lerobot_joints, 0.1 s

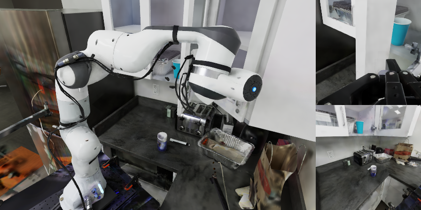R joints -6 5 -62 -97 73 59 67, 420 -273 684, 53 82 -21, 85 -53 3, 0. Camera -224 -656 943, 65 58 -49, 67 -74 0
{"j1.pos": -5.9, "j2.pos": 5.2, "j3.pos": -61.5, "j4.pos": -96.6, "j5.pos": 73.1, "j6.pos": 58.5, "j7.pos": 67.4, "grip.pos": 0}

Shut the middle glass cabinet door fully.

{"j1.pos": 1.1, "j2.pos": -9.0, "j3.pos": -56.6, "j4.pos": -104.6, "j5.pos": 62.5, "j6.pos": 73.7, "j7.pos": 73.4, "grip.pos": 0}
